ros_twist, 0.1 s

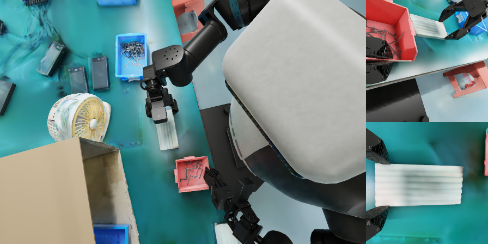R 268 -188 7, 0 26 -97, 100 -5 -1, 73. L 146 72 45, 18 -73 -66, -92 11 -38, 3. Camera 237 34 872, -5 -20 -98, -97 23 0

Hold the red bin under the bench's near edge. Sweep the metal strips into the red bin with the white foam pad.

right_twist: {linear: {x: 0.000, y: 0.000, z: 0.000}, angular: {x: 0.00, y: 0.00, z: 0.00}}
right_gripper: {position: 0.050}
left_twist: {linear: {x: 0.011, y: -0.001, z: -0.020}, angular: {x: 0.00, y: 0.00, z: 0.00}}
left_gripper: {position: 0.000}
